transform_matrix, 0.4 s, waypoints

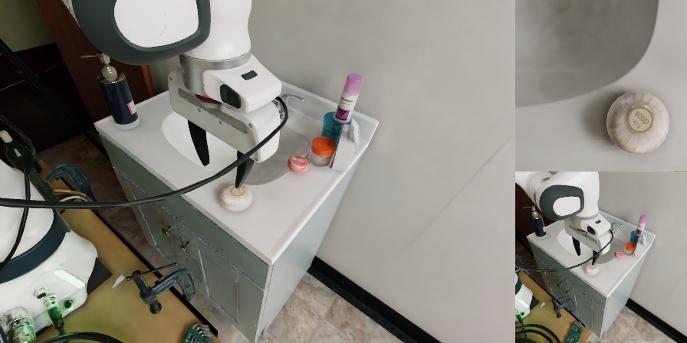R 274 -169 115, -1 -2 -100, -7 -100 2, 79. Camera 35 -402 453, 58 38 -72, 60 -80 5
matrix: 0.998 -0.066 -0.008 0.274 -0.066 -0.998 -0.015 -0.169 -0.007 0.016 -1.000 0.115; gripper: 0.079

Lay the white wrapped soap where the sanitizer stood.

matrix: 0.999 -0.038 -0.002 0.303 -0.038 -0.999 -0.007 -0.175 -0.001 0.007 -1.000 0.059; gripper: 0.080
